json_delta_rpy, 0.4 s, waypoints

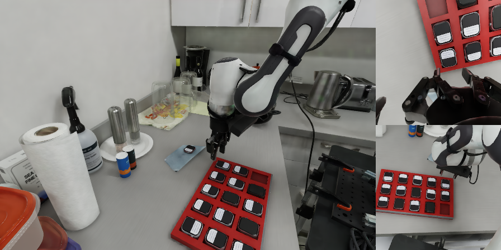R 512 149 61, -2 0 -100, 1 100 -1, 56. Camera 248 645 483, 56 -67 -48, -76 -65 2

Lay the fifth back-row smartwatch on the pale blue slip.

{"arm": {"position": {"x": -26.9, "y": -4.3, "z": -11.2}, "rotation": {"roll": 0.4, "pitch": -1.4, "yaw": 14.6}}}
